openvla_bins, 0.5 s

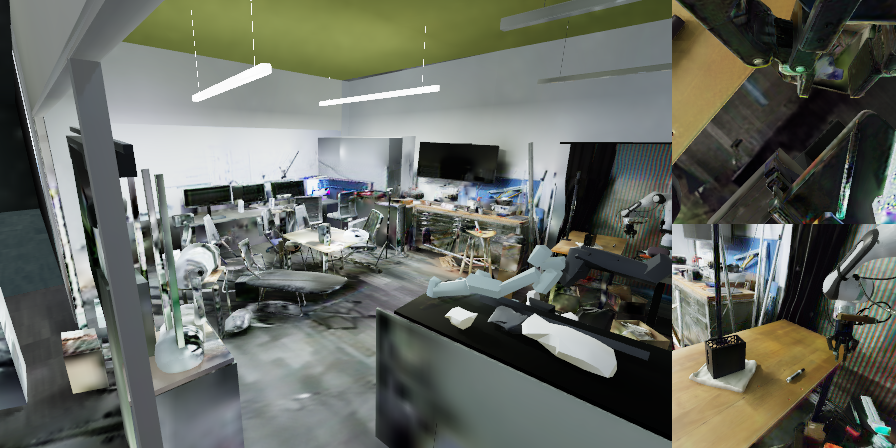R 3545 161 3886, -4 97 -25, 100 2 -6, 30. Camera 1231, 0 -97 -25

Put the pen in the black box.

163 179 122 120 139 128 87
